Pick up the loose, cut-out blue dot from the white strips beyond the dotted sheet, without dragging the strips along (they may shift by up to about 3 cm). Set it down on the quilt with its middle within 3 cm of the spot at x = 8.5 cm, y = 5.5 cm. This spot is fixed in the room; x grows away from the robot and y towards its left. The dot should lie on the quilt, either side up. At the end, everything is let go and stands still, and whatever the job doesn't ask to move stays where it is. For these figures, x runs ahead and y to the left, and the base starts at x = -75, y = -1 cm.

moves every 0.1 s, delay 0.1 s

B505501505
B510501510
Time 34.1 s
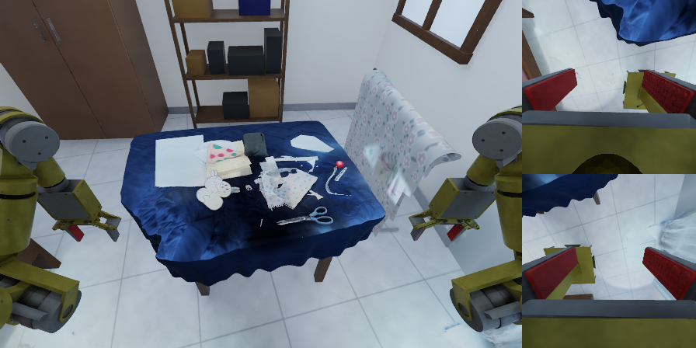C545 R608650336502600498600498497085e618620294 L389650336498600498600502501084e379620293 E500545

L501500502 B514502514
B518503516
B518503517
B519503518
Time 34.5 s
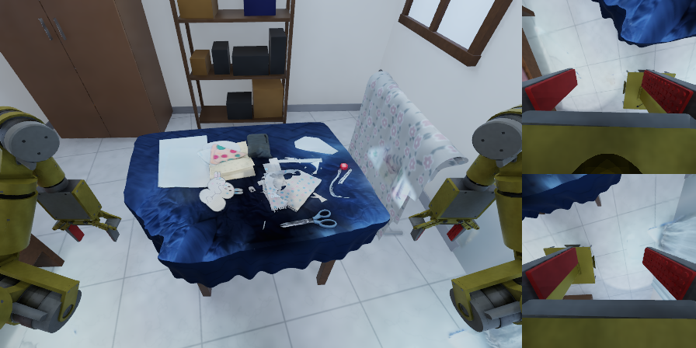C545 R612650338502600498600498499085e622620295 L393650336498600498600502502084e383620292 E500545

B519503518
B519503518
B519504518
B519504518
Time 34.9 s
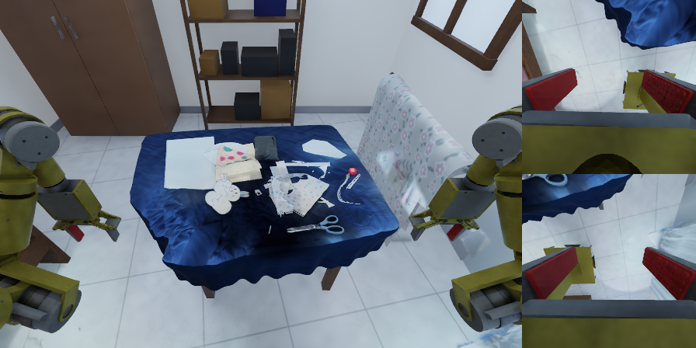C545 R609649339502600497600498497085e619618296 L390649340498600498600502501084e380619296 E500545

B519504519
B519503519
B519503519
B519503518
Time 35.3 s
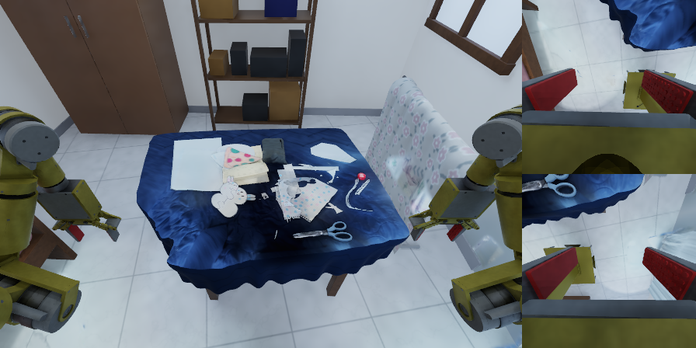C545 R612644341502600498600498499085e623614298 L393644337498600498600502503084e384614294 E500545

B519503518
B519503518
B518503518
B518503518
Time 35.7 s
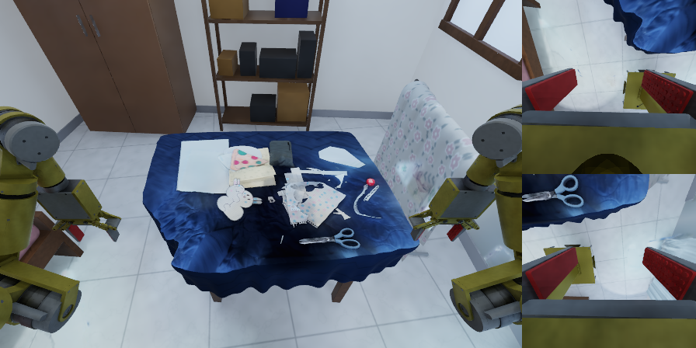C545 R608649341502600498600498499085e618618298 L389648337498600498600502503084e380619294 E500545

B518503518
B519503518
B519503519
B519504519
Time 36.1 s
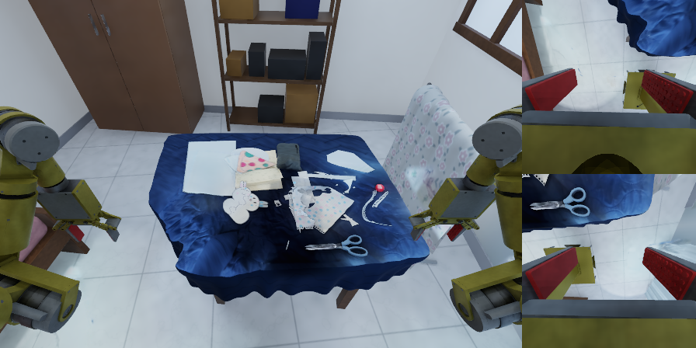C545 R611648339502600498600498499085e622618296 L392648336498600498600502502084e383618293 E500545

B519504519
B519503518
B519503518
B519503518
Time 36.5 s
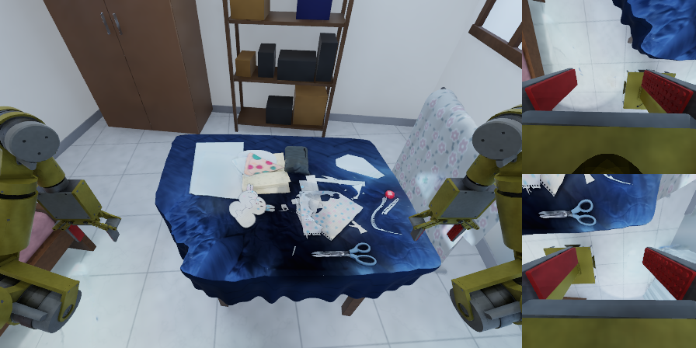C545 R611647334502600498600498498085e621617291 L392647333498600498600502502084e382617290 E500545

B519503518
B519503518
B519503518
B519503518
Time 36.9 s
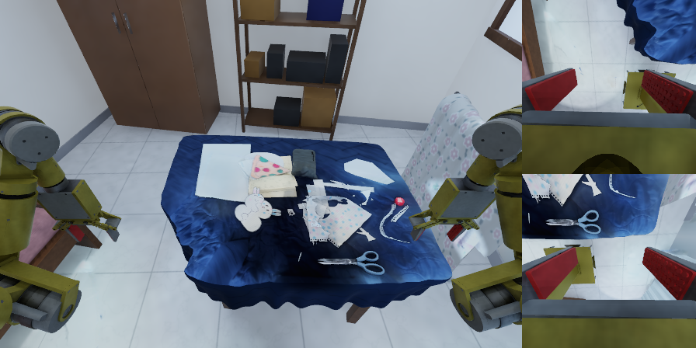C544 R608647341502600498600498499085e619617298 L389647338498600498600502502084e380617295 E500545

B519503518
B519503518
B519503519
B519503519
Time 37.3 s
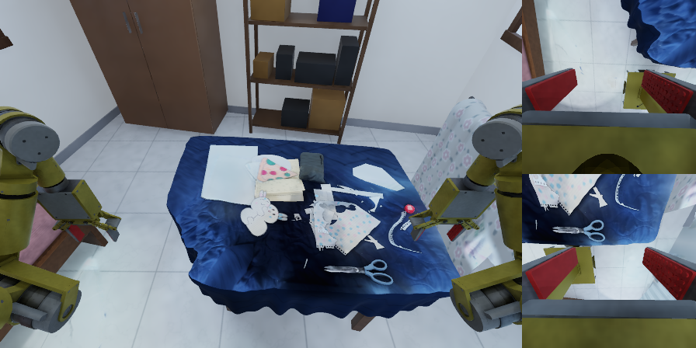C545 R610648336502600498600498498085e620618293 L391648336498600498600502501084e381618293 E500545

B519503519
B519503518
B519503518
B519503518
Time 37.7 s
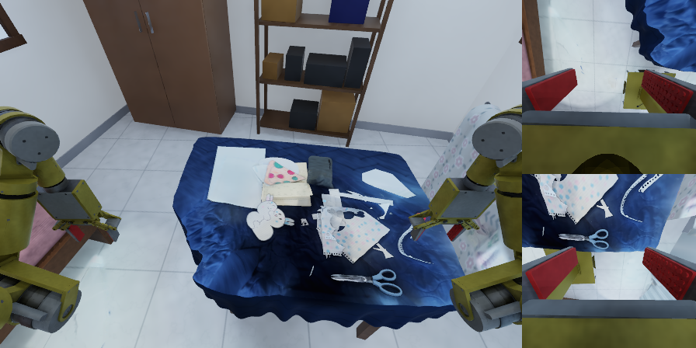C545 R609647339502600497600498497085e619617296 L390647339498600498600502501084e380617296 E500545

B519503518
B519503518
B519503518
B519503518
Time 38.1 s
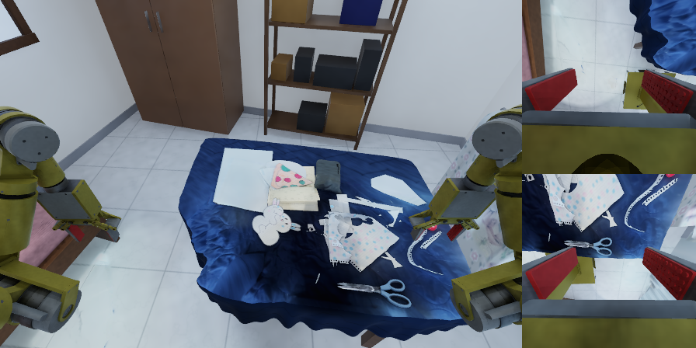C545 R609653336502600498600498499085e619623293 L390653334498600498600502502084e380623291 E500545

B519503519
B519503519
B519503519
B518503518
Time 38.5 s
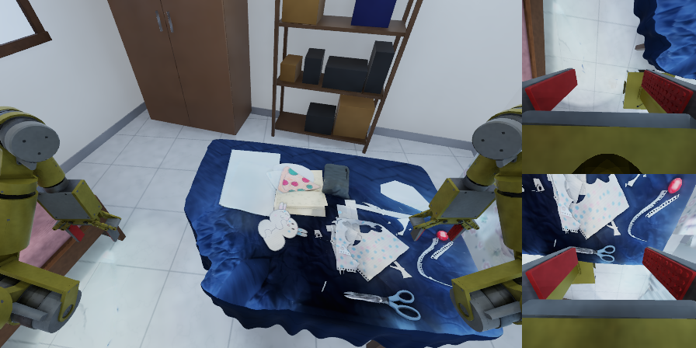C545 R608648338502600498600498498085e618618295 L389648337498600498600502501084e379618294 E500545

B518503518
B518503518
B519503518
B519503518
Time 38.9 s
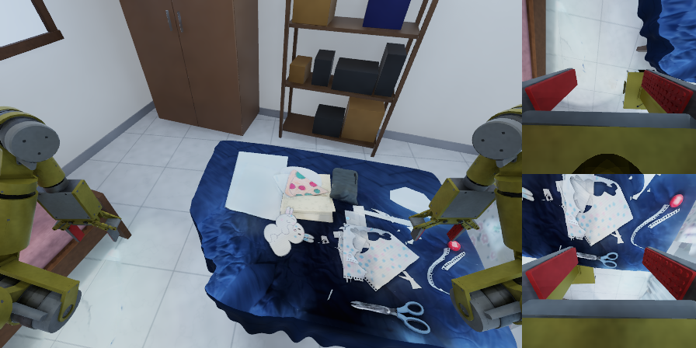C545 R609649339502600498600498498085e619619296 L390649338498600498600502502084e380619294 E500545

B519503518
B519503518
B519503519
B519503519
